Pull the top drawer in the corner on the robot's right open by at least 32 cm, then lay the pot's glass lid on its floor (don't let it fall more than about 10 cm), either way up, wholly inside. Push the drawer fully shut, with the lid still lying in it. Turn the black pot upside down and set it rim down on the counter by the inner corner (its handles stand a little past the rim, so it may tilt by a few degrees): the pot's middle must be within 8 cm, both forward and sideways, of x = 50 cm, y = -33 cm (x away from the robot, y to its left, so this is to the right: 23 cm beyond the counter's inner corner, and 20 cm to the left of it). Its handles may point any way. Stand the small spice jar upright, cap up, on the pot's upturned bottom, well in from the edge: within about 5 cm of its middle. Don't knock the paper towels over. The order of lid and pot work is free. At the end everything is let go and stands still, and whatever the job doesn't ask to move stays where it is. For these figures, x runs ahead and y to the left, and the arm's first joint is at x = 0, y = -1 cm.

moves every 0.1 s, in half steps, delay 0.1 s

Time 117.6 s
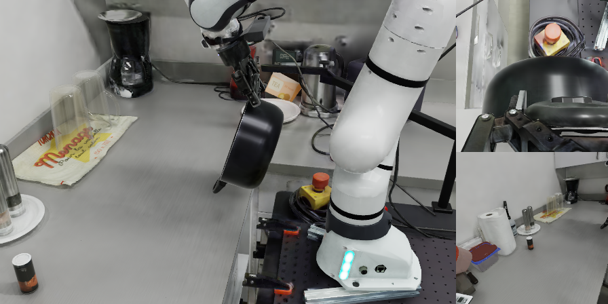C530 R527623537549587492480502402084e576521465

R596484634494490490490
R602484630494492490490
R603484621494494490490
R599482615494494490490
R577480597493494492490
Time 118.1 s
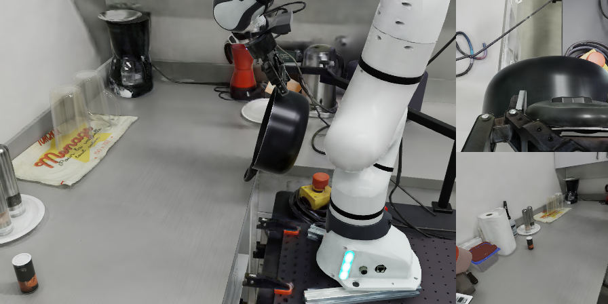C530 R547624558554584493484502401084e573522470

R557478579495494493490
R529476556496496495490
R509476539496496495490
R500474530496494498490
R498474524496494498490
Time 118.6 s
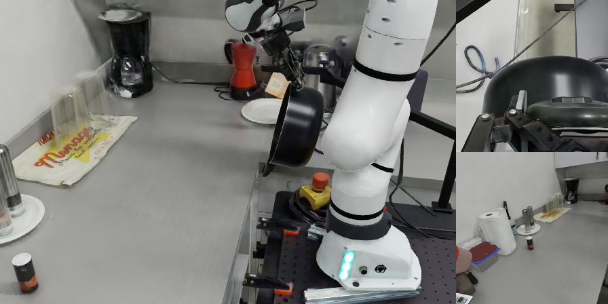C530 R557625567556582492483501401084e570522474

R499474522496494500490
R498474521496496500490
R498476520
R501482512
R502490501
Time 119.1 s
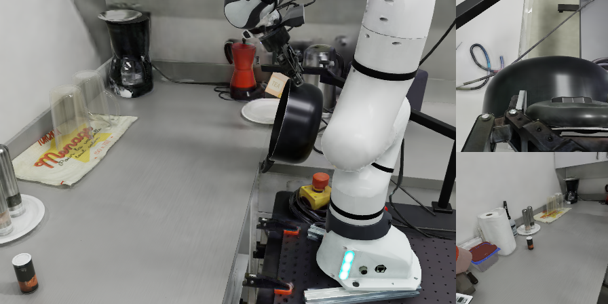C530 R556622570556582493486501401084e569522474

R498498495
R498502492
R496504491
R497502494
hold
